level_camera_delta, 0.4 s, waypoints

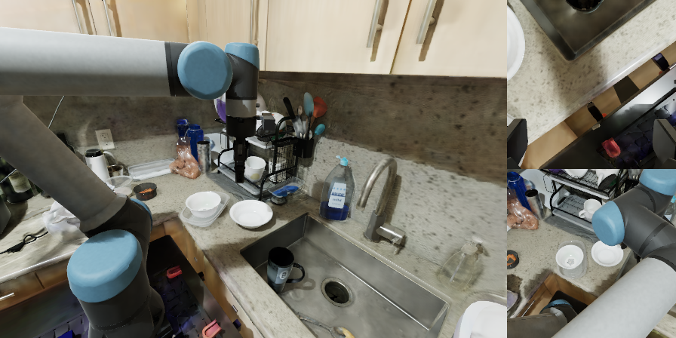R -28 251 512, -1 100 -2, 3 -2 -100, 85. Camera 579, 1 42 91, 100 -3 0

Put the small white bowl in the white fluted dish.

R506510556
